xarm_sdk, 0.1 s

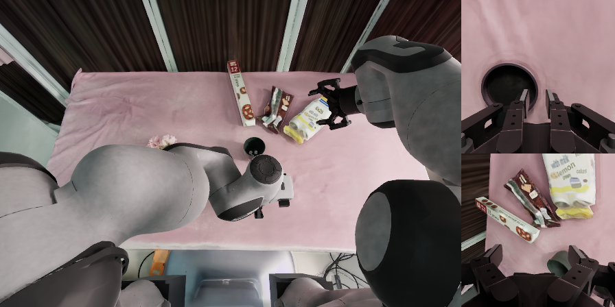R 556 -306 202, 34 54 -77, -76 -31 -57, 85. L 300 -116 41, 1 0 -100, -100 -1 -1, 23. Camera 119 -53 857, 40 2 -91, -2 -100 -3
right.set_servo_cartesian([556.2, -306.5, 202.0, -143.6, 17.8, -54.9])
right.set_gripper_position(847)
left.set_servo_cartesian([300.0, -115.9, 41.5, -179.5, 0.0, -89.5])
left.set_gripper_position(226)

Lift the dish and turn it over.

right.set_servo_cartesian([556.0, -306.5, 202.0, -143.6, 17.8, -54.9])
right.set_gripper_position(850)
left.set_servo_cartesian([303.1, -119.8, 40.5, -179.7, -0.1, -89.8])
